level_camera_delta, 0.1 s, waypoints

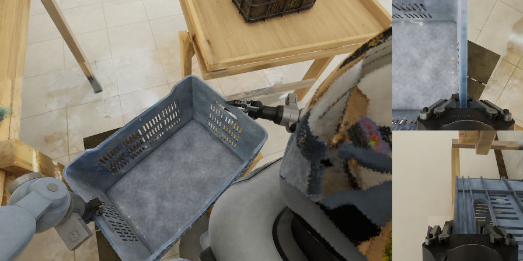R 117 698 445, -97 4 23, 3 100 -2, 41. L -296 726 67, -2 100 3, -74 1 -68, 10. Camera 1042, 0 90 44, 100 0 0

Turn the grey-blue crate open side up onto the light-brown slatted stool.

R585514513499518508479 L541507580502519504490
